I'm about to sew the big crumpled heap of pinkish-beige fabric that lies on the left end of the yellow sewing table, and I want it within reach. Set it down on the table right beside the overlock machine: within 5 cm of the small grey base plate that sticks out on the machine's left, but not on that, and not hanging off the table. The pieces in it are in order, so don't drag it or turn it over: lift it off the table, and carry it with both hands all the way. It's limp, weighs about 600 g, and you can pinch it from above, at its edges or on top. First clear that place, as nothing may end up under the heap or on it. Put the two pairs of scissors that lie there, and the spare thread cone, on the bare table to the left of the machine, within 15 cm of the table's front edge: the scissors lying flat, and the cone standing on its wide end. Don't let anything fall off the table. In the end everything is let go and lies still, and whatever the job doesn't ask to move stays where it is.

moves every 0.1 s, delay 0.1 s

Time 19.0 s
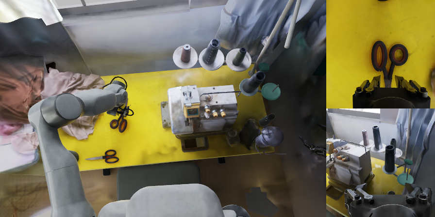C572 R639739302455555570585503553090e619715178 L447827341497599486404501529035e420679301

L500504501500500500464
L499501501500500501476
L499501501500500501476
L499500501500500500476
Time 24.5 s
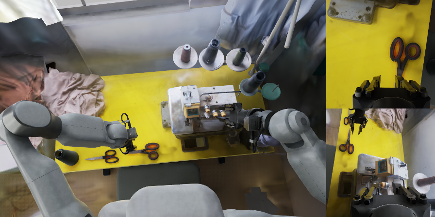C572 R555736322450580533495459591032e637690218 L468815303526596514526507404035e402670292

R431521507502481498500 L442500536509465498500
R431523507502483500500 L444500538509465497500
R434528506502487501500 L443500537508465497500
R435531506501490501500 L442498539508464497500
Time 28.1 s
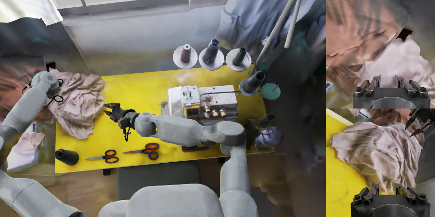C572 R430809350425555537496440580032e565739293 L365801368460586531568505573035e373692269

L501506499499500499464
L503505498499500499476
L502504497499500500490
L503504497499500500490
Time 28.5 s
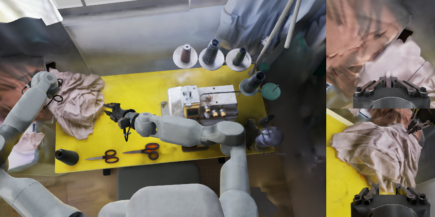C572 R430809350425555537496440580032e565739293 L364802369460586531567505574011e373693269

L503504498499500500490
R495511502500499501500 L502503498
R490523505 L502503498
R492529504499500500500 L507501496
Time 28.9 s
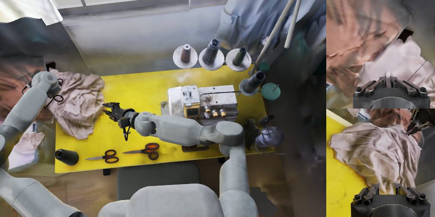C572 R428811351424554537496440580032e563740293 L364802369460586530567505574011e373693269

R492526501 L512498494
R496520500 L511499495
R498517499 L507500498e497504496
R499510498499499501468 L503500500e498504496
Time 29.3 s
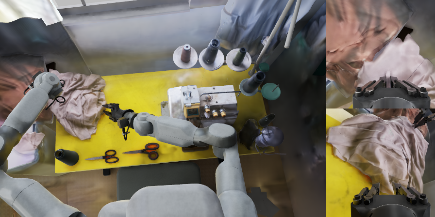C572 R426819353424554537496440580032e558743292 L366802367460586530567506574010e373693269

R501507497499500500468 L503500500
R501504498500500499479 L503500500
R501504498500500499481 L503500500
R501504498499500500481 L503500500
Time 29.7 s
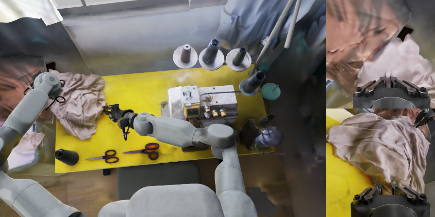C572 R426820353424553536496440580020e557743291 L366802367460586530567506574010e372694268

R501504498499500500481 L503500500
R501503498 L502500501
R501503498
R501502498
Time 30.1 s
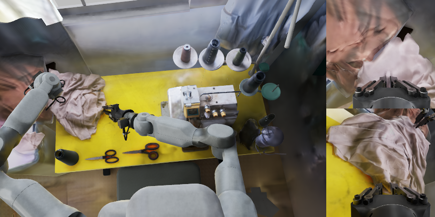C572 R426820353423553536496440580020e557743291 L367802367460587530567506574010e372694268

R501500498
R501500498
R501501498
R501501498
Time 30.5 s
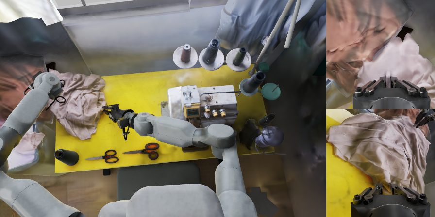C572 R426820352424553536496440580019e557743291 L367802367460587530567506574010e372694268

R501501498
R501501498
R500501498
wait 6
R500492499 L500492500
R500484499 L500483500
R499468501 L499468501
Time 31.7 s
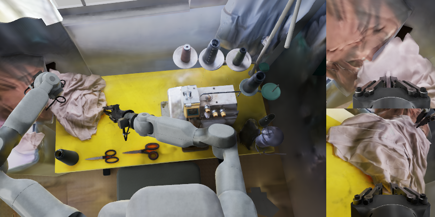C572 R426820352424554536496441581019e558743291 L368801367460587529567506574010e372693268

R498454505 L496457502
R495442507503500502490 L496450503
R498439511503501502490 L494447504
R507443504502503503490 L505450506502504501490e492492487
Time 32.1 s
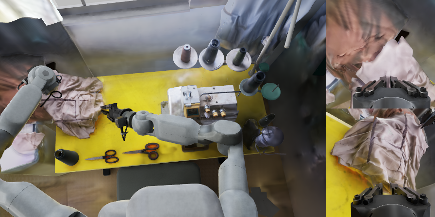C572 R426809349424556534494443582019e562739294 L369788366461588529568506573010e370688265

R516450493501506504495 L516453507503509501491e493494488
R528470477499509507500 L536471508502517500491
R534486467498511509500 L549485508502522501491
R500500500500500500500 L500500500500500500491
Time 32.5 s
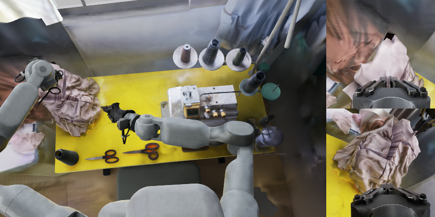C572 R433790343424550542507442581000e572737293 L380773368467587536580505560010e368685261

R500500500500500500500 L500500500500500500491
R504486511504505502500 L494496503501502502491
R506499494 L506494504502503501491
R502498504 L496494503
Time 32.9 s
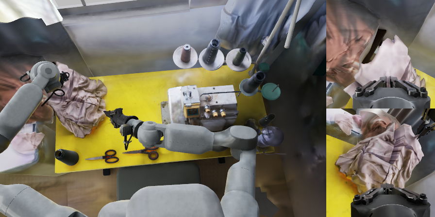C572 R435791339424550542509444582000e575740289 L385774367470588537583505555009e368685262

R502495506 L493494503
R501496506 L492494503
R501496505 L492494503
R500497504 L493495502
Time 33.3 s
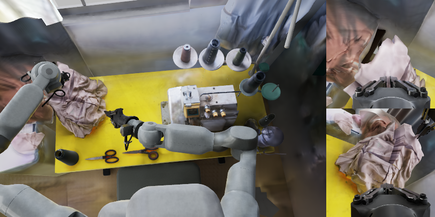C572 R435791339425550543509443582000e576740289 L385774367470588537583505555009e368685262

R500498503 L496497502
L498498501
L499499501
hold
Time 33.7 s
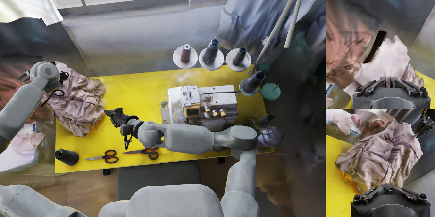C572 R435790340425549543509443582000e576740289 L383773368469587538583505556009e368685261

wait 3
R498504499495501502536 L498512501
R497507498490503503536 L495524501
R495512496484505504528 L494534499
R493514494481506505510 L496538497
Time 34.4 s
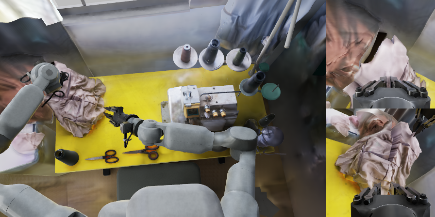C572 R435792340425551541514451586030e575741288 L382778369469587539583505556009e368687262

R492516495480506505500e491506498 L497535498
R492517494479506505500e490504500 L497531498
R493514497481506505500 L498529498
R492513497481506505500 L499528498
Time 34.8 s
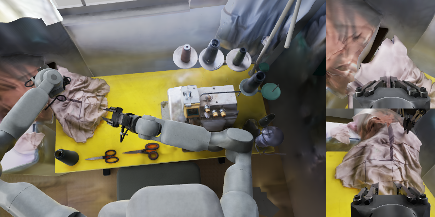C572 R432799338424556532525479595035e571744287 L380790370468587539583505556009e370690264

R493512496484505504500 L500528498
R494509496488504503500e494498504 L500528497e506501510
R497506496493502502500e498494506 L500519496e505498507
R500503500 L500508496
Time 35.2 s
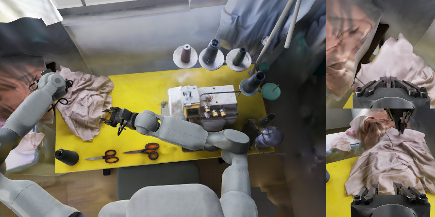C572 R430803337422557526532500595035e569746286 L379799370468587539582505556009e372692267

L502504497
R500501498 L502504497
R500501498 L502504497
R499501498 L502504497
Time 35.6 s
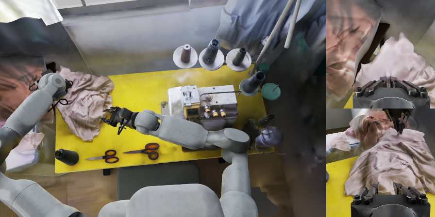C572 R430804337422557526532501595035e569745287 L378799370468587539583505556009e372692267

R500500498 L502503498
L502502498
L501502498
L501502499
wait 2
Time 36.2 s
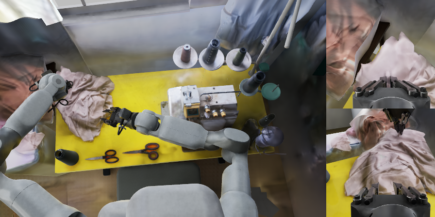C572 R430804337422557526532501595035e568745287 L379800369469587538583505556009e372692267

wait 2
R496512506500502499500
R493523512500504499500
R492528512499504499500
R492527510499503499500e483498505
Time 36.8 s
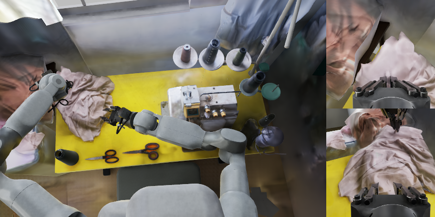C572 R429807340423558528535500594035e566746287 L379800369469587538583505556009e372692267

R494520506e487494507
R496514503
R497511502
R497512501
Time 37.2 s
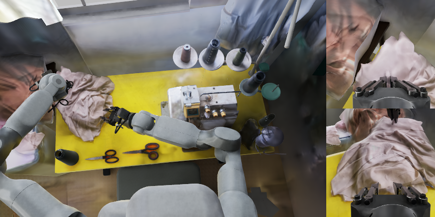C572 R427816342424559529537501593035e562746288 L379800369469587538583505556009e372692267

R499509500500500499464
R500506499500500499464
R502506500500500499470e499496504
R504507501500501499486e500496504
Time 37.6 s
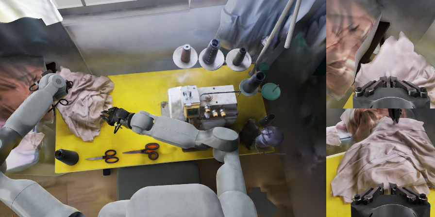C572 R425817342424558529537501593007e560746288 L379800369469587538583505556009e372692267

R504507500
R503505500
R503504500
R502504500
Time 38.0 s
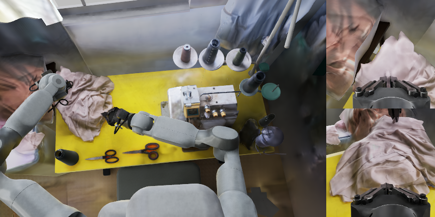C572 R425818342424558530537501593000e560745289 L379800369469587538583505556009e372692267

R502502500
R502500500
hold
hold
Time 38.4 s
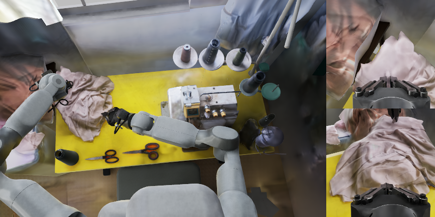C572 R426818342424558530537501593000e560745289 L379800369469587538583505556009e372692267

hold
hold
hold
hold
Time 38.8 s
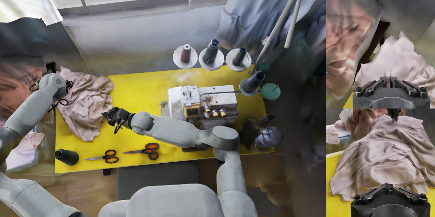C572 R426818342424558530537501593000e560745289 L379800369469587538583505556009e372692267

hold
hold
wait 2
R502496501498501498534
R504492501496502496534
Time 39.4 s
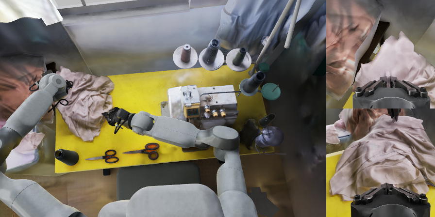C572 R426818342425559530538501593003e560745290 L379800369469587538583505556009e372692267

R503488502496503496527
R501487500496503497510
R497491500e498488510
R493496501e497487510
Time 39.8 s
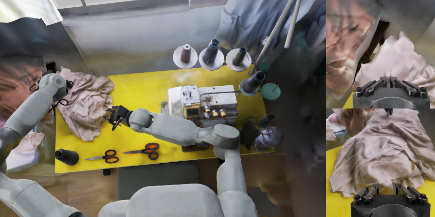C572 R430816342431566529542505591033e560743291 L379800369469587538583505556009e372692267

R496502502
R495503502
R496505501
R496507500e496495504
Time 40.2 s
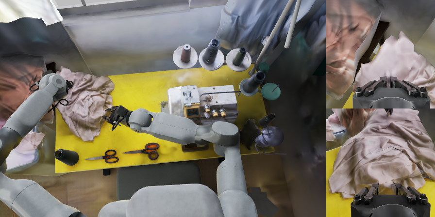C572 R429818342430565529542504591033e559740293 L379800369469587538583505556009e372692267

R498509500e496495504
R500512499
R501512499500500499466
R502511498500500499466
